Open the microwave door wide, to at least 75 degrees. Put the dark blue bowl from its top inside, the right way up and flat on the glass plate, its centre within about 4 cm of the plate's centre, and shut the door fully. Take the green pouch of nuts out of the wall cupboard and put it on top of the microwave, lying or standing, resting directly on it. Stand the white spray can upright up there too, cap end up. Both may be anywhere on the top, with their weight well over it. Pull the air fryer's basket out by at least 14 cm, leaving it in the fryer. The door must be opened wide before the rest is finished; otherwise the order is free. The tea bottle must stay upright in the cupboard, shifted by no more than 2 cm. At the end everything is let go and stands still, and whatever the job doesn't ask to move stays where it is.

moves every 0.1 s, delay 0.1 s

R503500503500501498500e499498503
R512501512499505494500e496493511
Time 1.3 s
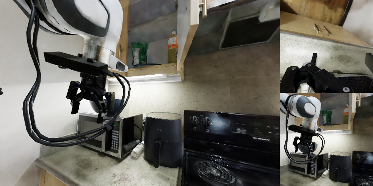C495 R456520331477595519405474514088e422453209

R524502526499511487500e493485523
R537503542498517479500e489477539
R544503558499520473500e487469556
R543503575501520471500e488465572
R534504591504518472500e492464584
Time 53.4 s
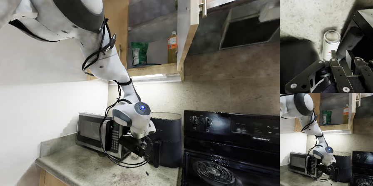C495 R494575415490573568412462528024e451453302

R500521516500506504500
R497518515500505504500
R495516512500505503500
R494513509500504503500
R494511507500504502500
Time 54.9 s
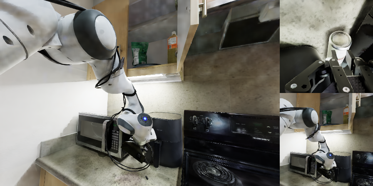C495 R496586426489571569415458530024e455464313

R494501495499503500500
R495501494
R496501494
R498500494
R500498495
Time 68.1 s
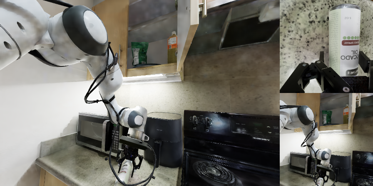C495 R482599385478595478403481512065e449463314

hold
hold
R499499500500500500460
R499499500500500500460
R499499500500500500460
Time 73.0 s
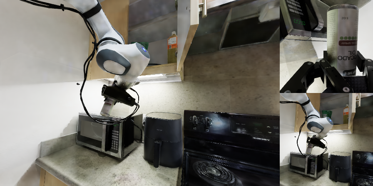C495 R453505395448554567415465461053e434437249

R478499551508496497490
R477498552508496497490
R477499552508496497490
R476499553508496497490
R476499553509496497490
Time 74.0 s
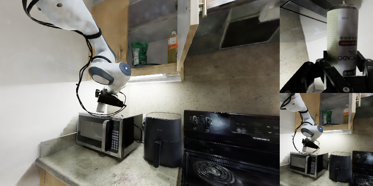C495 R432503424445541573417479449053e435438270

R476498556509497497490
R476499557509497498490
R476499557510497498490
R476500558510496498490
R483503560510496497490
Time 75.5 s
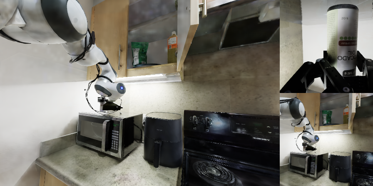C495 R418507466441527577420498440053e436454307

R502507513503498501490
R502508512503498501490
R502508511503498501490
R503508511503498501490
R503505510503498502490
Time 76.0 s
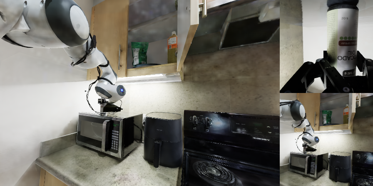C495 R418510467442527577420499439053e436456309

R503503510502498502490
R502503509502498502490
R502503509502498501490
R502503509502498501490
R502503509502498501490
R502503508502498501490
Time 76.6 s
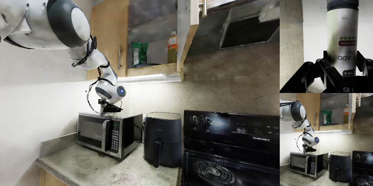C495 R419511468441526577420499439053e436456310

R501503505
R501503503
R500503501
R499503499
R499503498
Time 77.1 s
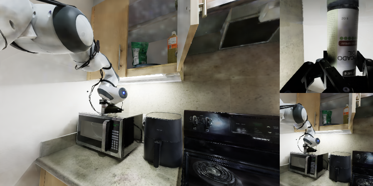C495 R419511470440523576421500438053e438458312

R499503498
R499503498
R499503498
R499503498
R499503498
R499503498
R500502497499500500521
R500502496499500500521
R509499485499500500521
R518493474499500500515
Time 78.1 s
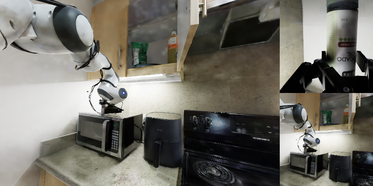C495 R419512470440524576421500438063e438458311

R522486470500500500506
R527476462
R528470456501501500500
R526470453
R529460447500505498500
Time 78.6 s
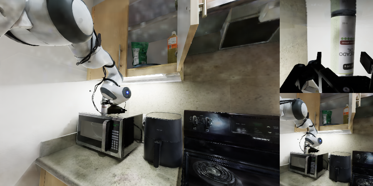C495 R429509462442524578420500440074e440453304

R531451443500508497500
R534442439500512496500
R525454450500510497500
R525453449499511497500
R529453448498513497500
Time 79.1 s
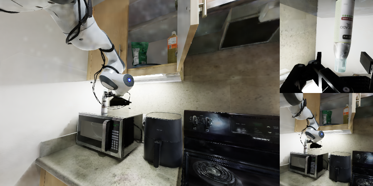C495 R439495449450524583415505448074e439444289

R535449445498515497500
R538442442499516497500
R528456452499512499500
R528456452499512499500
R531454455498513499500
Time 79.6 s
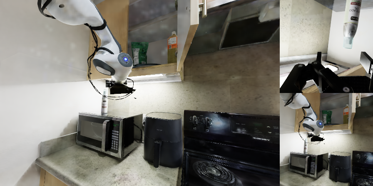C495 R450478435466526590408511462074e435438271

R538447455498514498500
R542436461500513498500
R544431466500511498500
R545430474500510498500
R547429483500509498500
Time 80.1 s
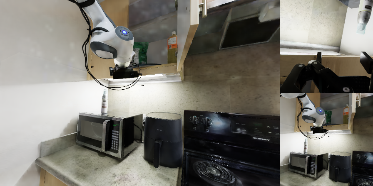C495 R464459423480528594405517474074e432437258

R547428490501508499500
R547427494501506499500
R547427496501505499500
R549427498500505499500
R549427499500506499500
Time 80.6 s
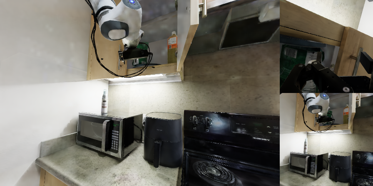C495 R480434419490527596405524483074e432437257

R550427501500506499500
R550426502500506499500
R550426502500505499500
R551425502501505499500
R551424502501506499500
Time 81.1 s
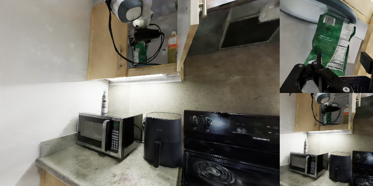C495 R498407417498527596405530489074e437438265

R538444503500505500500
R524463504500503501500
R513480504
R507487502
R505489499499502502500
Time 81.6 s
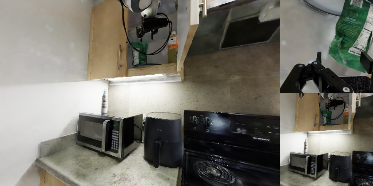C495 R507396418501526597406532492074e443439274

R504489496499502502500
R503490495
R502493496
R502497498
hold
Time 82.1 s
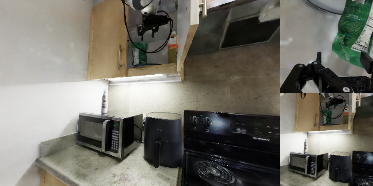C495 R508393417502527596405531493074e444440276

R500502501
R500502501
hold
hold
hold
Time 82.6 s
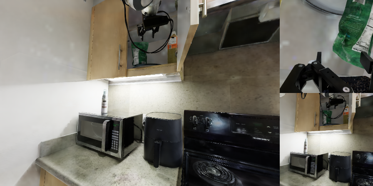C495 R508393418502527596405530493074e445440276

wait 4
R501505508506496501482
R503510516511492501482
R505515526514489501484
R509518531515489501494
R509514525512493500500
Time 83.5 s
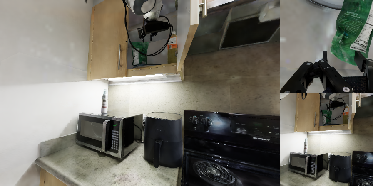C495 R508396423491518598405529486055e446441278

R506508523508495500500
R502501520506496499500
R499495519505496499500
R500494515505496499500
R500495514504496499500
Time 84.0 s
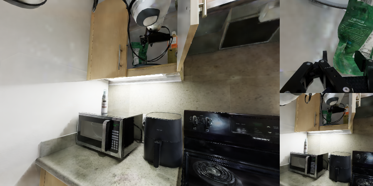C495 R508400430487514598406529483055e449443283

R500496513504496499500
R500496513504496499500
R500497513504496500500
R500497513503495500500
R500497513503495500500
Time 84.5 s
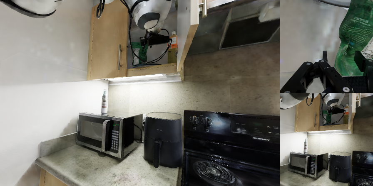C495 R508400433484513598406529481055e451445287

R501496510503496500500
R501496507503497500500
R501495504503498500500
R500495502503498501500
R500495502503498501500
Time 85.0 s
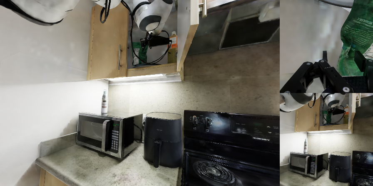C495 R508400436482513598407530479055e454447290

R500496502503498501500
R500498502503498500500
hold
hold
hold
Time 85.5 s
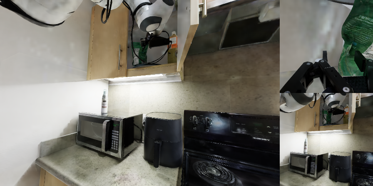C495 R508399436481511598407530478055e454447291

hold
hold
hold
hold
hold
R500500499499501501460
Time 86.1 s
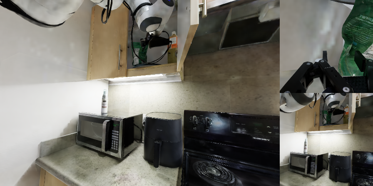C495 R508399437480510598407531478055e454448291

R500500499499501501460
R500500499499501501460
R500500499499501501460
R500500499499501501466
R500500499499501501476
